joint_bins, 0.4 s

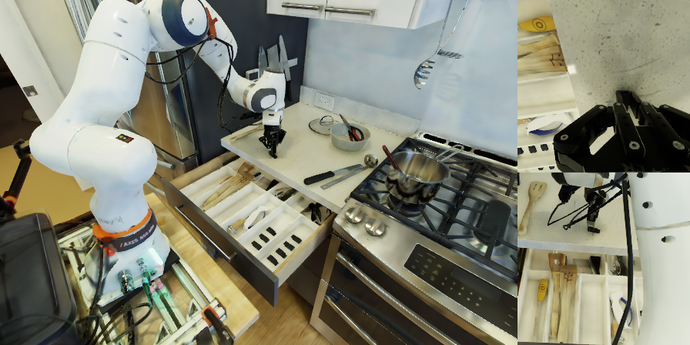R joints 25 41 -18 -105 21 143 95, 639 84 21, 1 0 -100, 98 -19 1, 17. Camera -77 -525 638, 56 55 -62, 69 -72 -1

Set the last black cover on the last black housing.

127 129 128 129 130 127 128 105
